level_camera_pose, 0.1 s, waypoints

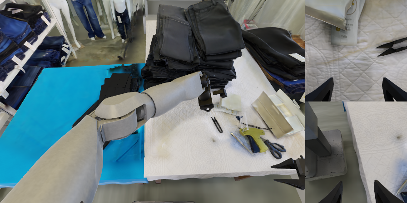R 448 619 97, -71 70 13, 18 0 98, 41. L 292 711 461, 40 91 -4, -7 -1 -100, 65. Base. Head 0 55. Camera 775, -1 82 57, 100 2 0
R612655274429570513518500598041 L573678365540591496493499400065 B500500500 E500500

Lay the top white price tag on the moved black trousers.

R612655275430571513518500598042 L573678365541591496492500400066 B503490500 E500501
